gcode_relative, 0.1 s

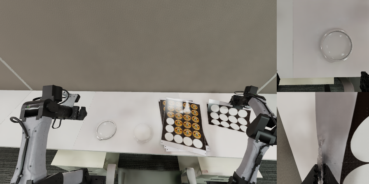R 556 -641 91, 54 -10 -84, -82 19 -55, 8. L 275 440 324, 48 -1 -88, -3 -100 0, 94. Camera -55 75 856, 69 5 -73, 4 -100 -2

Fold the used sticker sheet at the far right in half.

T1 G91 G1 X1.5 Y-0.3 Z-1.4 A0.0 B0.0 C0.0 S0.0
